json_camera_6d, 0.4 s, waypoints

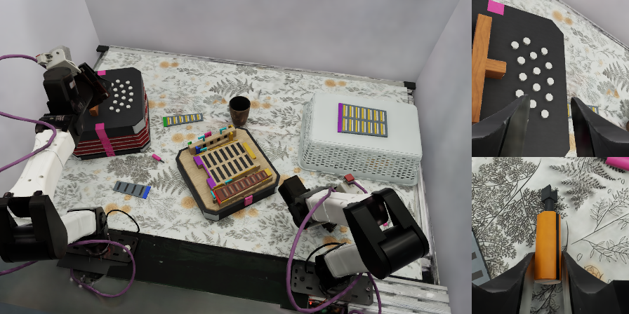R 291 153 1067, 78 -8 62, 47 74 -48, 20. L -360 -192 1029, 1 -64 77, 88 -36 -31, 33. Camera 988, 1 -57 -82
{"right": {"position": [0.291, 0.153, 1.067], "rotation": [0.422, -0.668, -0.614, 0.469, 0.740, -0.483], "gripper": 0.020}, "left": {"position": [-0.360, -0.192, 1.029], "rotation": [-0.476, -0.679, -0.559, 0.880, -0.363, -0.307], "gripper": 0.033}}

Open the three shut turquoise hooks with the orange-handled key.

{"right": {"position": [0.292, 0.160, 1.068], "rotation": [0.421, -0.684, -0.596, 0.469, 0.726, -0.503], "gripper": 0.017}, "left": {"position": [-0.360, -0.192, 1.029], "rotation": [-0.475, -0.679, -0.560, 0.880, -0.362, -0.307], "gripper": 0.034}}
